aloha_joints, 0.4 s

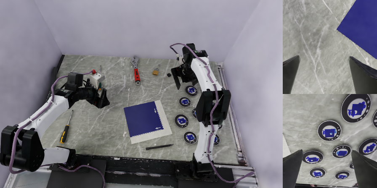R joints 8 122 115 -70 2 -11, 431 -259 141, 24 -1 -97, 30 -95 8, 86. L joints -8 76 50 -24 29 14, 312 185 144, 51 -57 -65, -60 -77 20, 86. Camera -133 -42 920, 53 3 -85, 6 -100 1
[-0.132, 1.321, 0.878, -0.417, 0.510, 0.242, 0.98, 0.135, 2.127, 2.005, -1.219, 0.042, -0.183, 0.98]

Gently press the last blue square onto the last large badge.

[-0.115, 1.281, 0.915, -0.415, 0.493, 0.235, 1.00, 0.136, 2.145, 2.010, -1.225, 0.042, -0.183, 1.00]
